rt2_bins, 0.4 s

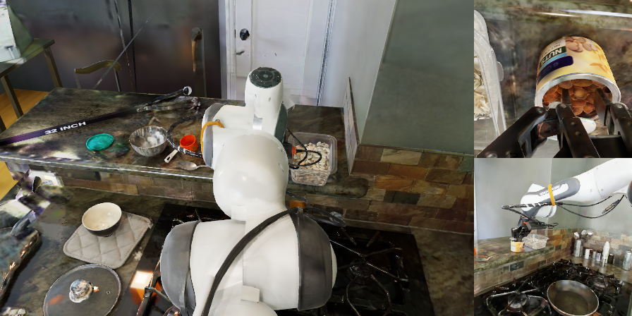R 821 88 234, 44 5 -90, -11 99 0, 30. Camera -46 -3 882, 78 14 -61, 18 -98 0

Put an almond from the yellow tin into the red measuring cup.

0 128 128 127 128 127 127 255
